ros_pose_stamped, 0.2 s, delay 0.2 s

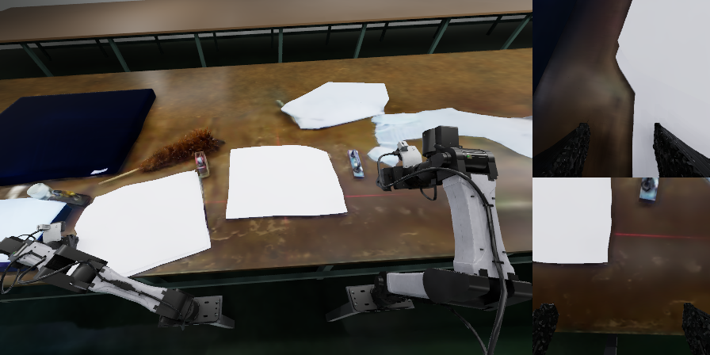R 280 -368 316, 47 2 -88, 1 -100 -2, 94. L 289 899 23, 62 26 -74, 25 -96 -13, 51. Camera -97 47 857, 62 -1 -78, -6 -100 -3
right_pose: {position: {x: 0.2799, y: -0.3678, z: 0.3163}, orientation: {x: -0.970, y: -0.003, z: -0.242, w: 0.009}}
right_gripper: {position: 0.0940}
left_pose: {position: {x: 0.2889, y: 0.8986, z: 0.0230}, orientation: {x: -0.928, y: -0.095, z: -0.344, w: 0.104}}
left_gripper: {position: 0.0510}

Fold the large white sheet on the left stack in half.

left_pose: {position: {x: 0.2868, y: 0.8985, z: 0.0199}, orientation: {x: -0.930, y: -0.095, z: -0.339, w: 0.107}}
left_gripper: {position: 0.0086}
